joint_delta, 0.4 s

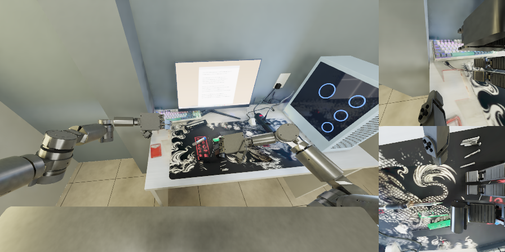R joints -71 76 -120 90 71 -62 102, 443 -239 37, 3 -30 -95, -61 -76 22, 59, tips -61 -58 142, -74 -124 141, -51 -145 140, -5 -90 65. L joints -139 -87 -157 2 -21 -75 -12, 613 196 75, 38 22 -90, 57 -82 4, 89, tips -60 64 141, -78 163 130, -56 190 129, -11 105 33. Torso joints 28. Base. Camera 57 -1 686, 69 -1 -72, 0 -100 1

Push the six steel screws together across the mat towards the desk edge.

R519506502463522482465502t501500500i500500500m500500500r500500500 L500500500500500500500501t500501500i500500500r500500500 B500500500
